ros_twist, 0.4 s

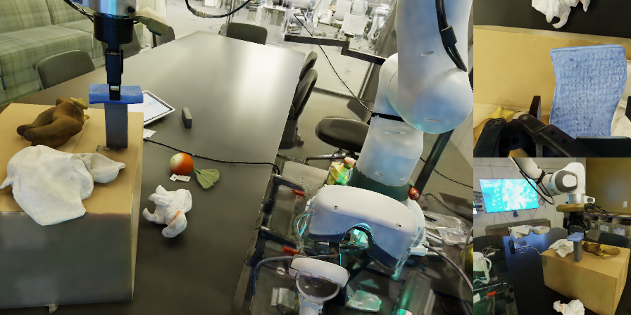R 608 73 403, 0 0 -100, -54 84 0, 85. Camera 193 678 690, 16 -85 -51, -95 -28 16

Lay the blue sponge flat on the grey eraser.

twist: {linear: {x: -0.003, y: -0.001, z: 0.096}, angular: {x: 0.00, y: 0.00, z: 0.00}}
gripper: {position: 0.085}
